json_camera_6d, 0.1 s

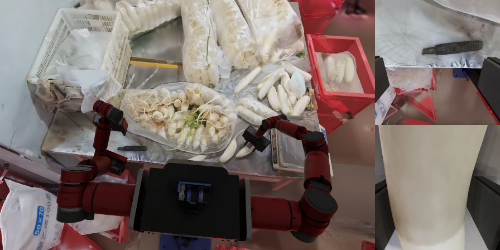R 394 132 1396, -5 49 87, -69 -64 32, 52. L -387 38 1225, -1 43 90, 99 11 -4, 78. Camera 1317, 1 -46 -89
{"right": {"position": [0.394, 0.132, 1.396], "rotation": [-0.719, 0.588, -0.370, -0.693, -0.645, 0.322], "gripper": 0.052}, "left": {"position": [-0.387, 0.038, 1.225], "rotation": [0.114, -0.896, 0.430, 0.993, 0.106, -0.044], "gripper": 0.078}}

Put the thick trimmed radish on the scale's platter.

{"right": {"position": [0.394, 0.135, 1.349], "rotation": [-0.719, 0.588, -0.370, -0.693, -0.644, 0.323], "gripper": 0.011}, "left": {"position": [-0.387, 0.038, 1.225], "rotation": [0.114, -0.896, 0.430, 0.993, 0.106, -0.044], "gripper": 0.078}}
